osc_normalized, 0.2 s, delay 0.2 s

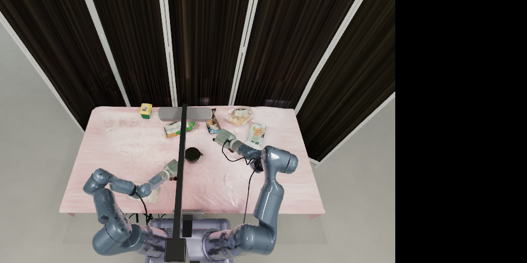R 497 -166 202, 0 0 -100, 54 84 0, 98, tips -36 58 141, -43 145 140, -42 70 87, -53 73 70, -68 73 59. L 391 94 20, 0 0 -100, 71 -71 0, 27, tips -5 89 119, 10 113 142, 20 71 92, 35 74 76, 51 71 68. Camera -116 -31 1247, 55 1 -83, 4 -100 2

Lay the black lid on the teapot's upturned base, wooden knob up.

[0.007, -0.004, 0.006, 0.001, -0.004, -0.004, -0.93, 0.000, 0.000, 0.000, 0.000, 0.000, 0.000, 0.000, 0.000, 0.000, 0.000, 0.000, 0.000, 0.000, 0.000, 0.000, 0.000, 0.000, 0.000, 0.000, 0.000, 0.000, 0.52, 0.000, 0.000, 0.000, 0.000, 0.000, 0.000, 0.000, 0.000, 0.000, 0.000, 0.000, 0.000, 0.000, 0.000, 0.000]
